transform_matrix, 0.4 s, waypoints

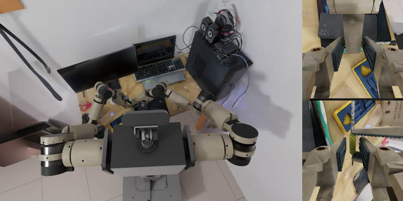R 408 106 102, -4 68 -73, -5 73 68, 19. L 407 119 110, 3 -50 -87, -100 -5 0, 29. Camera -188 -18 1236, 49 -1 -87, -5 -100 -2
right matrix: -0.998 -0.047 -0.036 0.408 -0.059 0.732 0.679 0.106 -0.006 0.680 -0.733 0.102; gripper: 0.019
left matrix: 0.042 -0.999 0.026 0.407 -0.865 -0.049 -0.499 0.119 0.499 -0.001 -0.866 0.110; gripper: 0.029

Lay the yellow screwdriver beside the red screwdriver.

right matrix: -0.998 -0.046 -0.036 0.408 -0.058 0.732 0.678 0.106 -0.005 0.679 -0.734 0.102; gripper: 0.006
left matrix: 0.043 -0.999 0.025 0.407 -0.865 -0.050 -0.499 0.119 0.500 -0.001 -0.866 0.110; gripper: 0.000
